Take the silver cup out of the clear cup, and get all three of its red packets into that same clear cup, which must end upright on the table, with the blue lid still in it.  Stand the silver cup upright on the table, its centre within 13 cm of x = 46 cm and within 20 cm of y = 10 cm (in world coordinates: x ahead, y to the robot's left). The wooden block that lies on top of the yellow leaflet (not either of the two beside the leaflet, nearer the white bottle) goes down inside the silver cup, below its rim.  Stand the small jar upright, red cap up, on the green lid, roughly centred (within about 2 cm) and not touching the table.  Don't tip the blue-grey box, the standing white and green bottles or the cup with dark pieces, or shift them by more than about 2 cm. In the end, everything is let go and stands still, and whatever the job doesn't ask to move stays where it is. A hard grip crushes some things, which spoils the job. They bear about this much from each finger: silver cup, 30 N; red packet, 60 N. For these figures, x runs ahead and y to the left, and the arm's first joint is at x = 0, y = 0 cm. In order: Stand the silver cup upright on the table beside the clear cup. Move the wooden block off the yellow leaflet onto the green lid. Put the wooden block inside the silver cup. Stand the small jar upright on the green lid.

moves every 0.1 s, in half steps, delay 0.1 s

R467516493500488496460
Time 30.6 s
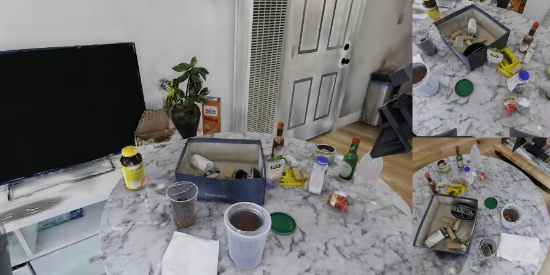C527 R597573372450566556574499568075

R436530487499476490460
R399554479498462484460
R380574473496454478477
R372582470497448476500
R368580468499446476500
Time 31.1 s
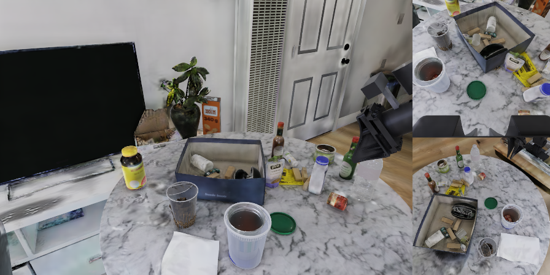C527 R578581369444570544557495582015

R366578466500442478500
R365578464500440480500
R367580462500438482500
R367582460502438484500
R371582458502438484500
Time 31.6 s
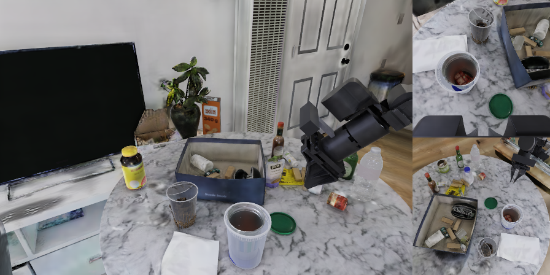C527 R551594364440577523524490597014

R375582459500438484500
R393576461500444484500
R406570466501450488500
R428560470499460490500
R443554472499466492500
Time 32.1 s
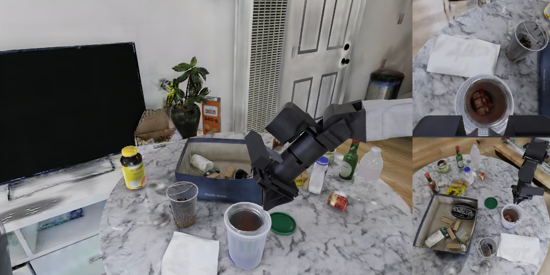C527 R528604359441581505492488599014

R468544479497476492500
R484538482497484492500
R496536484497490492500
R498534486497492494500
R500536486497492492500
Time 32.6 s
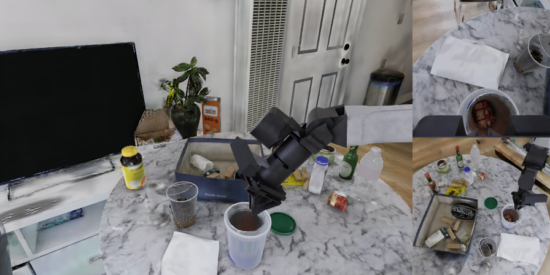C527 R524605358441581502485487598014

R500538486495492492500
R500536486495494492500
R501526490497496494500
R501510494
hold
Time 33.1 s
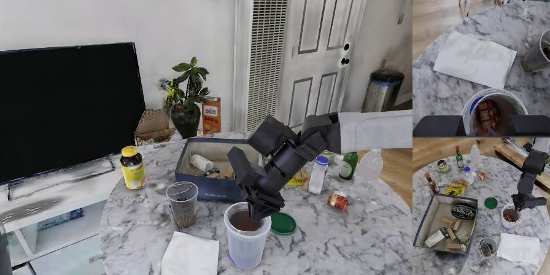C527 R524610356444583498482489598014

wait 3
R499502492
R496504484500498498500
R496508478
R496510478500496498500
R496510484
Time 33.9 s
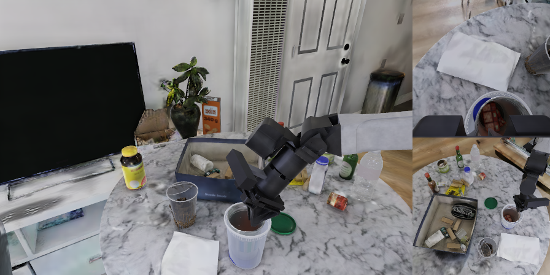C527 R523610353444583497479490597014

R499512492
R502512498
R502512500
R502512500
R502512500
R502512500
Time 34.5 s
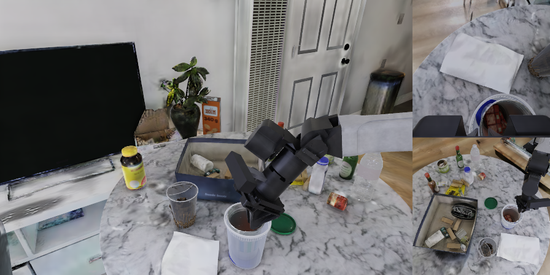C527 R523610352444582496478489597014

R504512500
R504512500
R502508500
R500504500
R500504500
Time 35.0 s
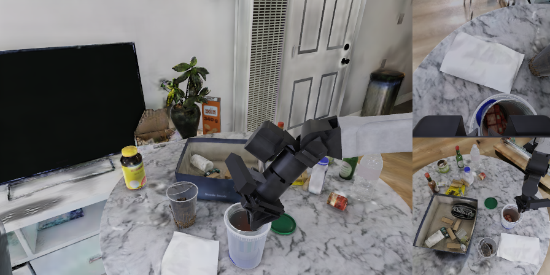C527 R523611352444583496478490597014

R500504502
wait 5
R500502500
R500506502498500498500
R502512500
R502518500498500496500
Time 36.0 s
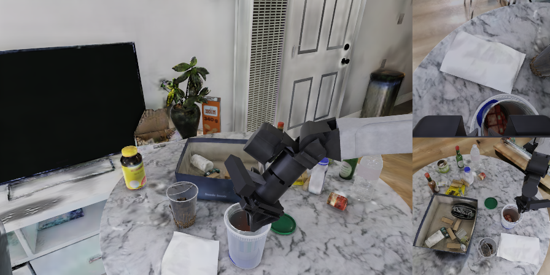C527 R523613351445583496478490597014

R502514502
R502514502500500496500
R502512502
R502510502
hold
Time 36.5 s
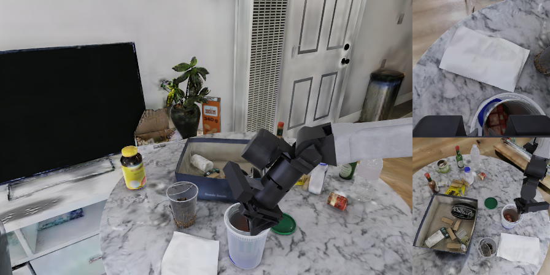C527 R523616351447585495478491597014

hold
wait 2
R502500502500500500495
R502500502500500500495
R500500502500500500494
R500498502500500500495
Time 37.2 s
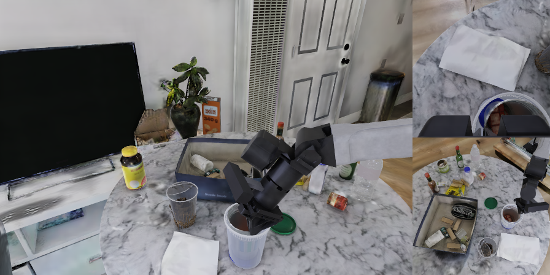C527 R523616351447585495478492597005

hold
hold
hold
R504472498500500502504
R508446495501500506500
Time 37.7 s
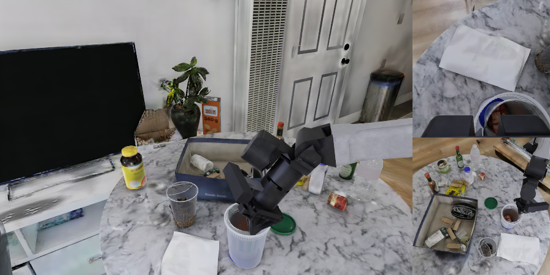C527 R523616351447585495478492597004

R513406491503500512500
R517366488506498517500
R517326488509498527500
R517302488512498535500
R517302488510502537500
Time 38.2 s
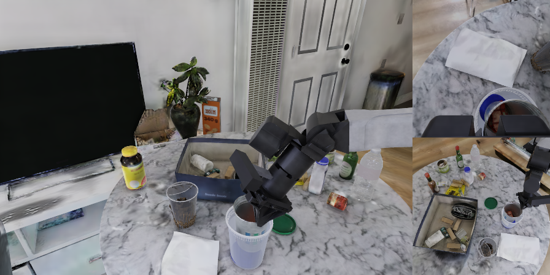C527 R527601350443582497478489597004

R519314486506504534500
R501342488487516532500
R477354494471530533500
R465376494454540537500
R459410494439548535500
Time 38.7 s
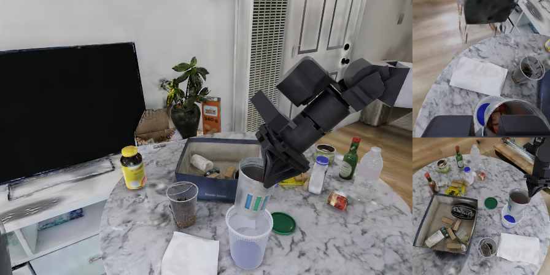C527 R525573348428570500492491599004

R465458496428550526500
R467474495422548524500
R471484491418546525500
R480498486412542522500
R488496485410540520500
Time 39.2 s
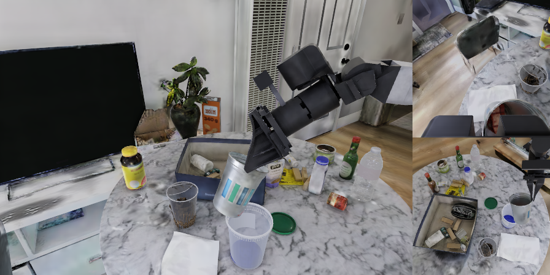C527 R516574351418557498522534592004

R490478483410538524500
R490470485412534526500
R490472485412532526500
R491480487418526523500
R493490489422522521500
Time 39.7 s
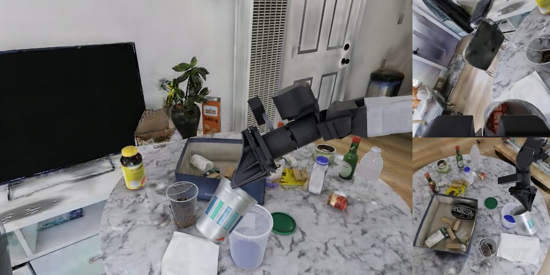C527 R511582351410544496533573560004

R493492493433516515500
R496502496443510510500
R498502498460504506500
R504508498474502501500
R506506497484500498500
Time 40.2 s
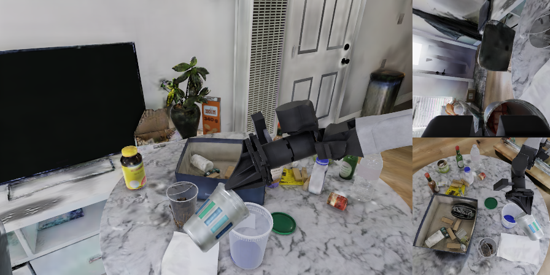C527 R508584351406533493530591529003

R506498499490498501500
R504494500492498503500
R504494500494496501500
R506498499
hold
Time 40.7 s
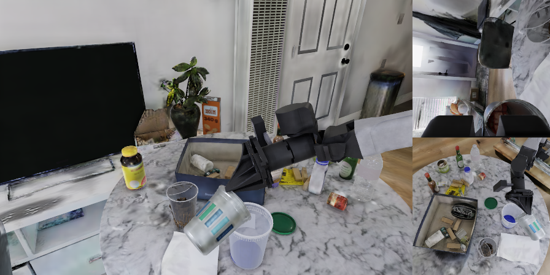C527 R509584351406533491530592526003

R500496500
hold
hold
hold
R498496502
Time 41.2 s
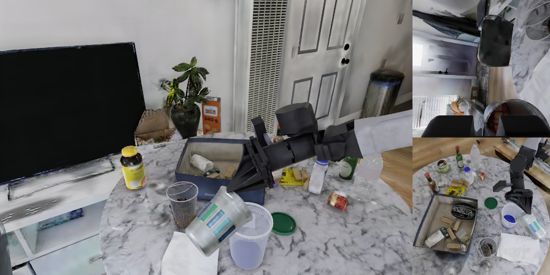C527 R509584350406533490530592525003

R498496502
R498494502
R505494508495500511500
R511492511490500517500
R526504515477500525500
R538520514466500524500
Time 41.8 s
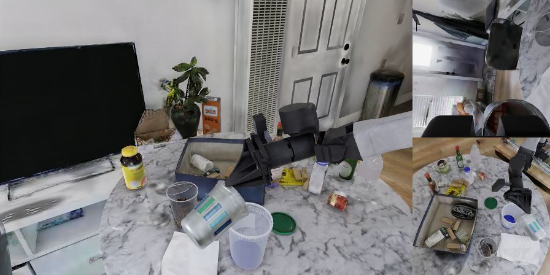C527 R508581353403524491521595525003

R541522512460496522500
R539526508458494521500
R535532504458494517500
R532536503459494514500
R528534503461494512500
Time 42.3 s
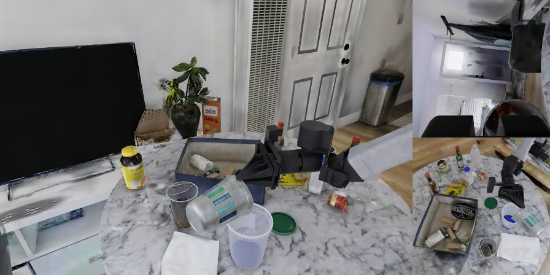C527 R515582358401496488495600508003

R527530505463494512500
R525528509465496512500
R523524510467496512500
R521524510469498509500
R519522510471498509500
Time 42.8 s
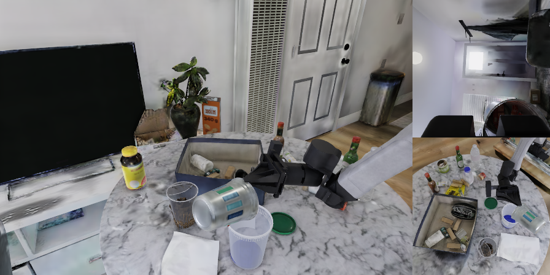C527 R519584359403481487481598494003

R517518508475498507500
R513516509476500505500
R509512509484500502500
R505508508488502501500
R503504508492504501500
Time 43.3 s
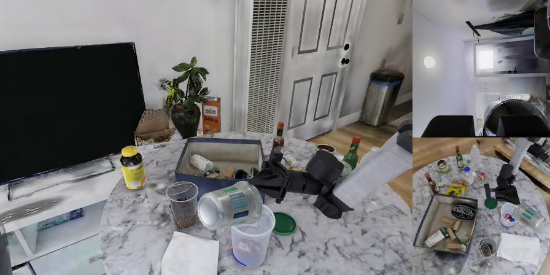C527 R521587360404474487476595482003

R503502506496504500500
R501500506
R501500506
R501500506
R502502504
R502502502
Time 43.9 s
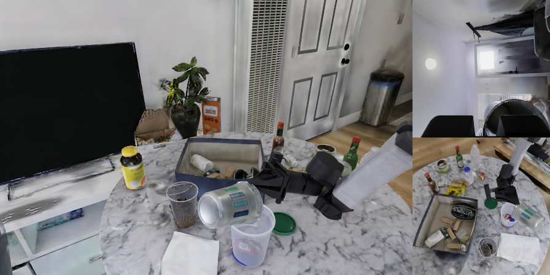C527 R521586361404473488475595481003

R502504502
hold
hold
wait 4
R487482487514500482500
R473466475528500465500
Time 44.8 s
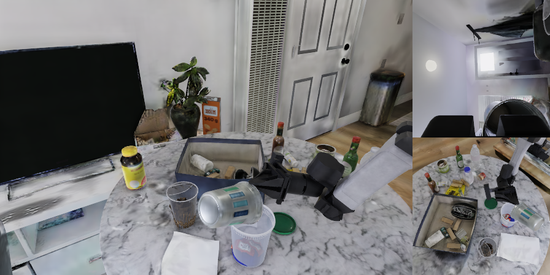C527 R521589361403476490479596479003

R490434445547500467500
R513388418565496483500
R551404392565498491500
R578446381559502492500
R595494395560508477500
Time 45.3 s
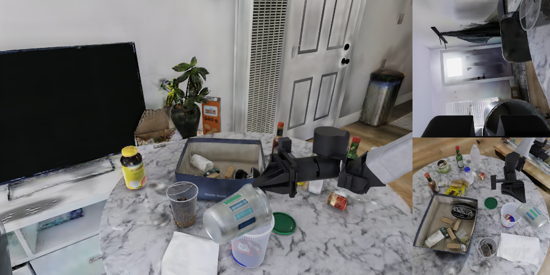C527 R527583349401508491509600498003

R597518413564514463500
R584518441580510455500
R568510462592504454500
R551516492597494451500
R539524510599486445500
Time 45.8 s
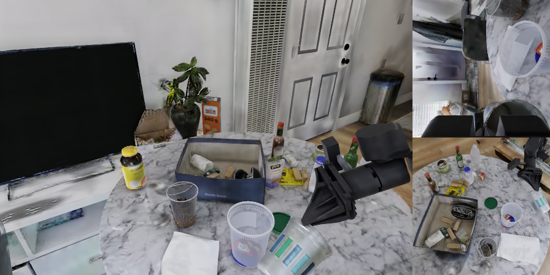C527 R548595333414551503549582530003

R522520532597476445500
R512510541595468448500
R508524551587460444500
R514546551579456435500
R512554551570456440500
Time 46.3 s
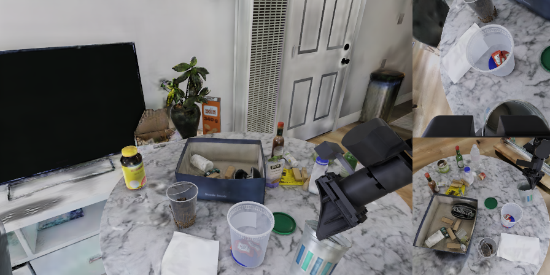C527 R555604337439577519565535567003

R507548549561456449500
R500536538545466465500
R495528527532474478500
R487518513519482492500
R482512504512486499500
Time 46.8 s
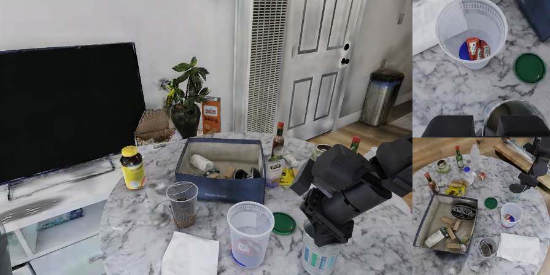C527 R558617345459586532554495584003

R489508495508490499500
R497510490506490495500
R499508488504492496500
R497506488502492496500
R497506486502492496500
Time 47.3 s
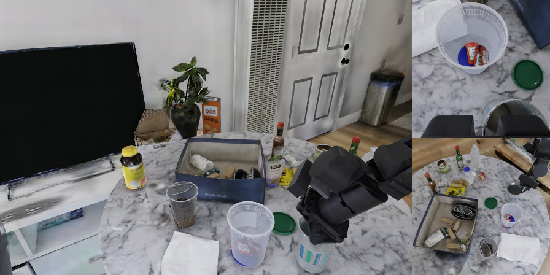C527 R557617346458584533553493584003

R497506486502492498500
R497504490502494498500
R497502494
hold
hold
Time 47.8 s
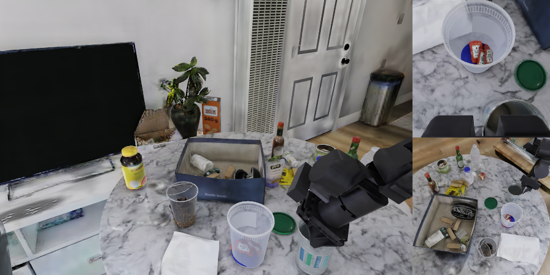C527 R557618345458585533551492586003

hold
hold
R500478502501500506540
R501456506503500510540
R510434537503504512535
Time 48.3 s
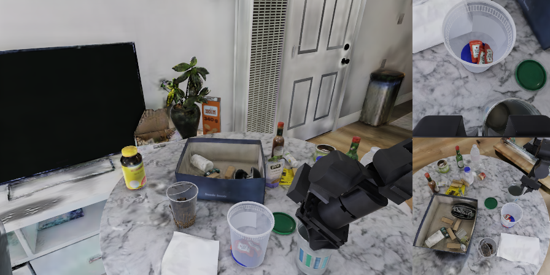C527 R557618345458585533550492586036

R519414566505508513514
R526402610505516513500
R525396640506520515500
R525400654506522515500
R528410652505520513500
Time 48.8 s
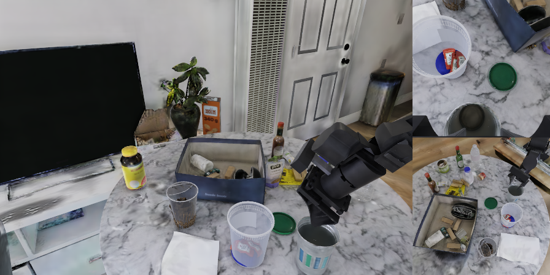C527 R565607365463584541561489579049

R528430650505520510500
R530452650503522506500
R534470651502524504500
R537474653502526504500
R537480655505528506500
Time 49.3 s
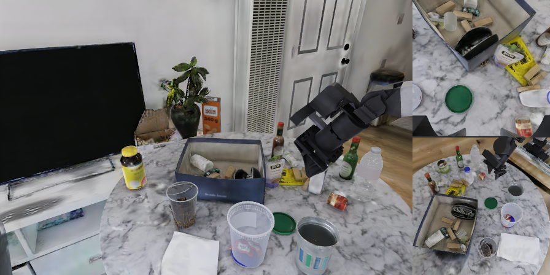C527 R573599396471582550575487565049

R535488657505530506500
R537506653504532504500
R539522653504536504500
R539542639506538503500
R538554627506538503500
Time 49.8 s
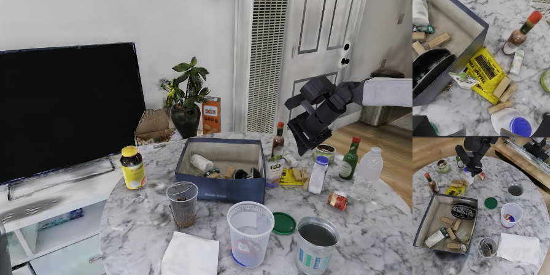C527 R578603424481581556585486550049

R531562601506536503500
R525562582506532503500
R518552558507528505500
R513538549507524505500
R512512535507518505500
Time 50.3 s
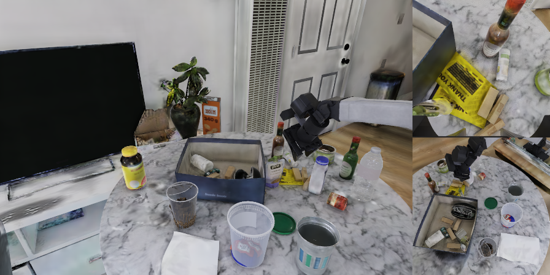C527 R582621440493580559592483534049

R511494529507514507500
R513482525507510507500
R511482523505508508500
R512482521505508506500
R512482521505508506500
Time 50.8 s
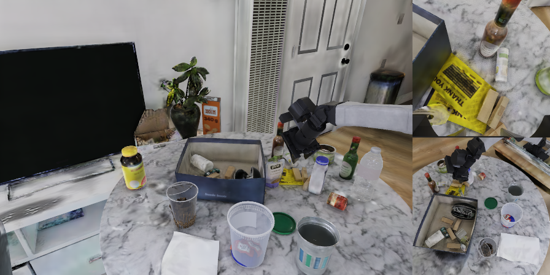C527 R582622441494579561593483531049

R512490515503506506500
R509498507
hold
R496500496
R494502497
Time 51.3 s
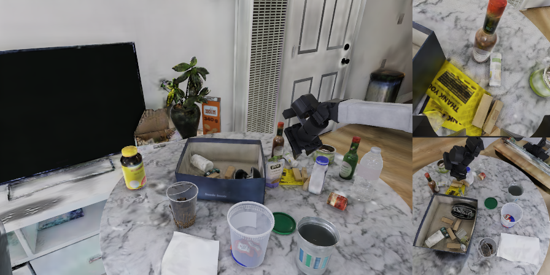C527 R584620444495578562595484527049

R496502496
R495502494
R497502494
R497504492
R497500494
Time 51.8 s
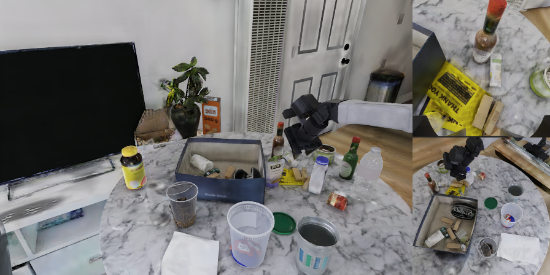C527 R584620444495578563595484527049

R498498496
R498496498
R498494498
R500496498
R500494500
R500494500
R498490502
